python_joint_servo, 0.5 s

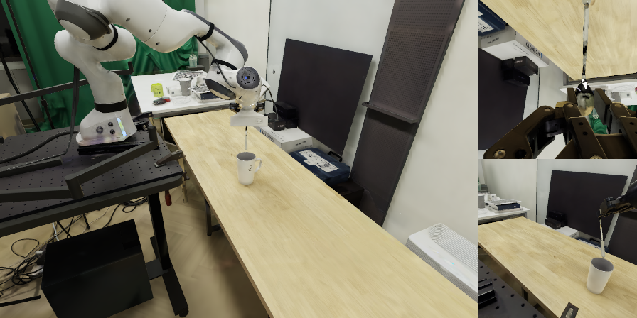R joints -104 57 62 -125 4 138 -111, 491 -204 304, 40 70 -60, -87 49 0, 22. Camera -55 -1130 685, 42 76 -49, 88 -48 0
arm.servo_j([-1.810, 0.991, 1.082, -2.188, 0.063, 2.417, -1.940])
arm.gripper.move(0.022)

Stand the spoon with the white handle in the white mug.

arm.servo_j([-1.785, 1.031, 1.033, -2.166, 0.037, 2.434, -1.959])
arm.gripper.move(0.000)
